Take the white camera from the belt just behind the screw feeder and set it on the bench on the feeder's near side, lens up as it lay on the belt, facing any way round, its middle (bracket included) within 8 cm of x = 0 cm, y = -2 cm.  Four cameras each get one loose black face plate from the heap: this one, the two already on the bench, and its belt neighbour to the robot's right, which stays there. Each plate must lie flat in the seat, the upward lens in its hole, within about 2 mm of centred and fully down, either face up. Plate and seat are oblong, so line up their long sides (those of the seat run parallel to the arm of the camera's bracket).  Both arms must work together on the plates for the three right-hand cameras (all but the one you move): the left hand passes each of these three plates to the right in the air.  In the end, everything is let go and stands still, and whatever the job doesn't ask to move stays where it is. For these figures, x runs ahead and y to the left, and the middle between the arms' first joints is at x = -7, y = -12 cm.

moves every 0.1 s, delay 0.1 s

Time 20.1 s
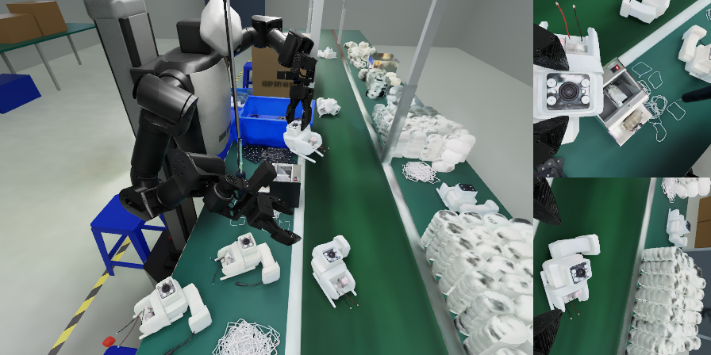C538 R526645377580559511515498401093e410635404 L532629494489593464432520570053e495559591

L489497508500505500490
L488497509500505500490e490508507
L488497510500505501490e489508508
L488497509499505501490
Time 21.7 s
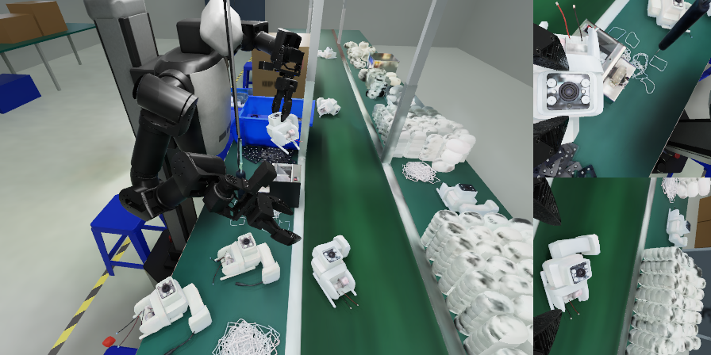C538 R526645377580559511515498401093e410635404 L513626508480593469455520587053e478564600

L487501507499505500490
L486504507500505500490
L485505506501505501490
L485505506500505501490
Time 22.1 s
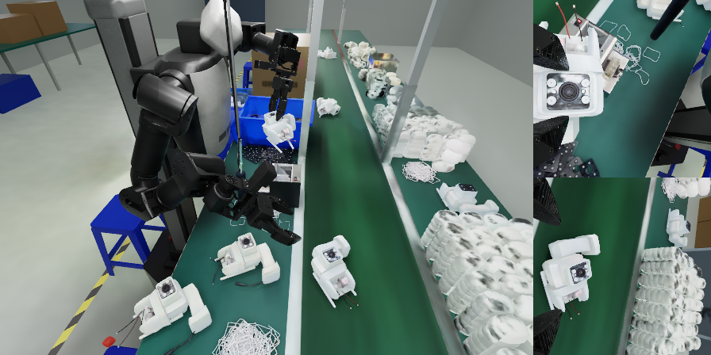C538 R526645377580559511515498401093e410635404 L509627511478593470461520590053e475566601

L485504506500505501490
L484505507500505501490
L485505506500505501490
L486504506500505501490
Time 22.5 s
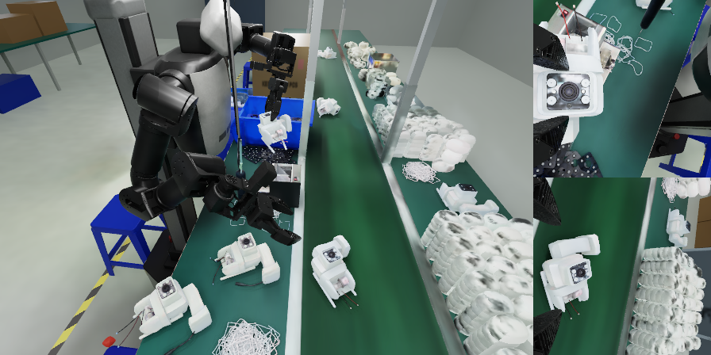C538 R526645377580559511515498401093e410635404 L504628514476593471468520593053e471567602

L486506504500505501490
L486509503500505501490
L486510502500505501490
L486509502500505501490
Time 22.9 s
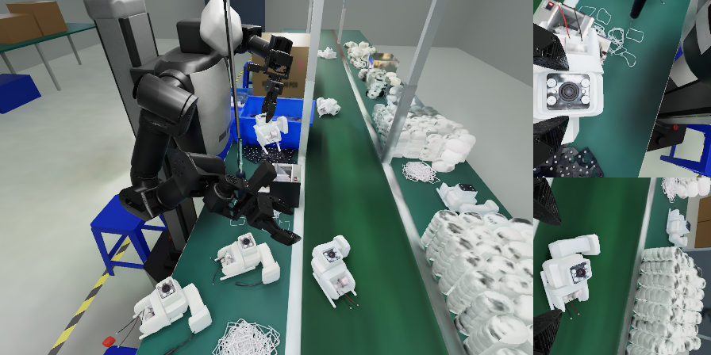C538 R526645377580559511515498401093e410635404 L499631515474593473475520595053e469568603

L485509502500505501490
L485509501500505501490
L486509501500505502490
L487509501500505502490
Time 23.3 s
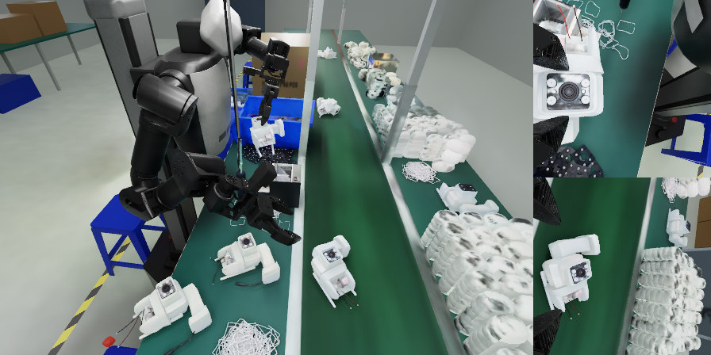C538 R526645377580559511515498401093e410635404 L495635516472593476481520596053e468568603

L488510501500505501490
L488511499500505501490
L487512498500506501490
L487512498500506501490
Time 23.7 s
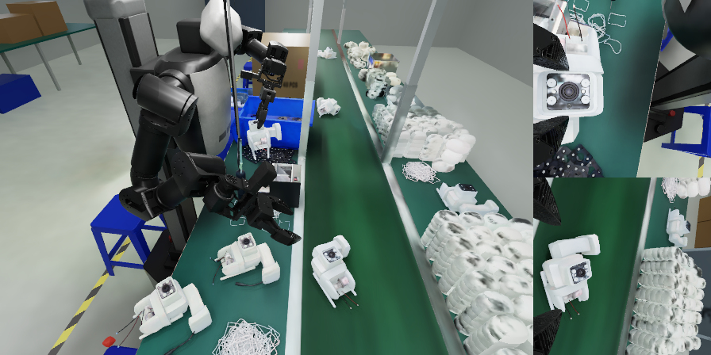C538 R526645377580559511515498401093e410635404 L491639516470593478488520597053e469569603

L488512499500506502490
L488512499500506502490
L489512499500505501490
L488511499500505501490
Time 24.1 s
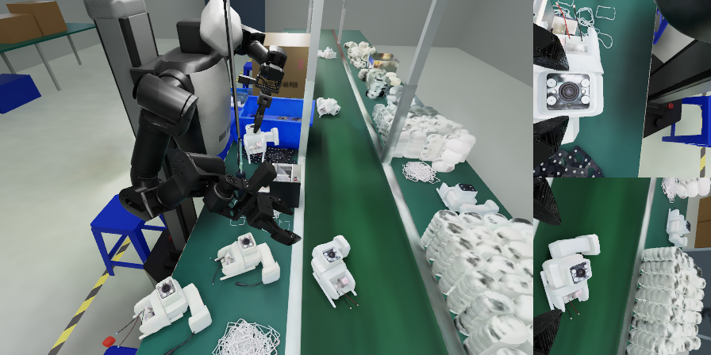C538 R526645377580559511515498401093e410635404 L488644516469593480495519598053e472569602

L488511498500505502490
L489512497500505502490
L491513498500505501490
L490513498500505501490
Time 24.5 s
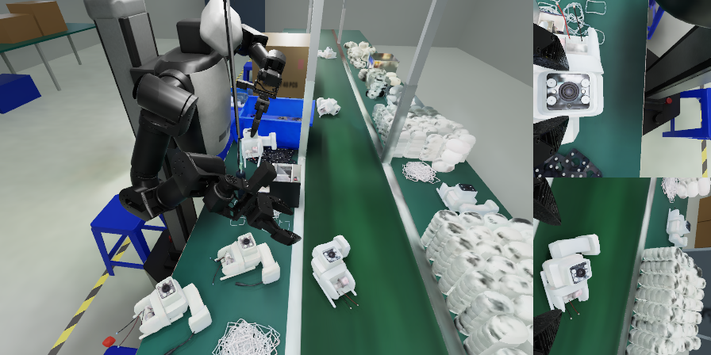C538 R526645377580559511515498401093e410635404 L485649515467593482502520598053e475570601

L490513498500505502490
L490513497500506502490
L490513498501506501490e510509495
L490512498501505501490e508511496
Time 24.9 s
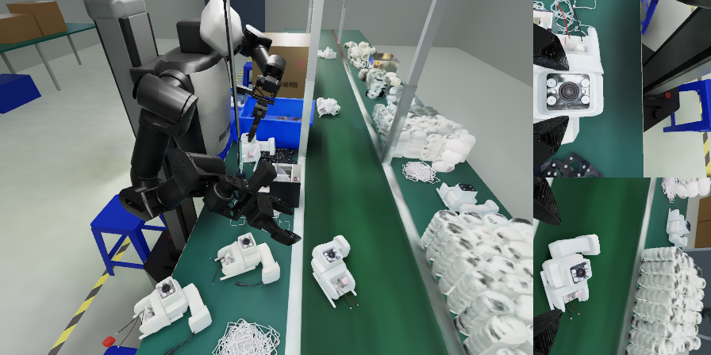C538 R526645377580559511515498401093e410635404 L482654514466593485509519598053e480571599

L491512497500505501490
L493513496499505501490
L493513497500505502490
L492513498500505502490
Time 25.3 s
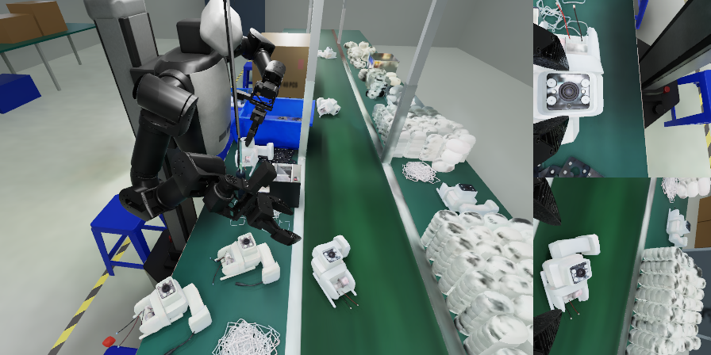C538 R526645377580559511515498401093e410635404 L480660513465593487516519597053e483574597

L492514497500505502490
L492514498500505502490
L492513498500505501490
L491513498500505501490
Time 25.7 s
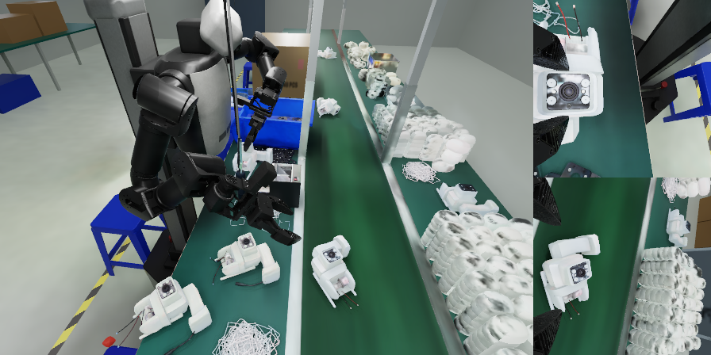C538 R526645377580559511515498401093e410635404 L479665512463592490522519596053e488576594

L493508498500503502490
L494508499500502502490
L495511499500503501490
L494513499501503501490
